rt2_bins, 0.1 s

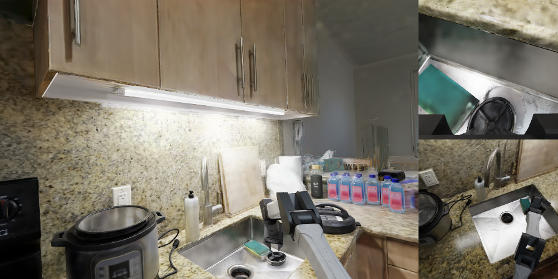R 426 -465 68, 24 -63 -74, -94 -34 -1, 34. Camera -46 402 576, 71 -71 1, -71 -71 -4

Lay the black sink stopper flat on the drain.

0 129 127 125 128 128 128 138
